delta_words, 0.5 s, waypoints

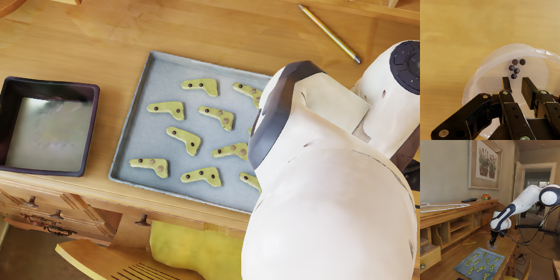R 232 819 317, 2 99 14, -99 0 13, 16. Camera 843, 0 93 36, 100 0 0

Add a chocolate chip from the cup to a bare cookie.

R down 9 near 1 tipaway 0 open 1
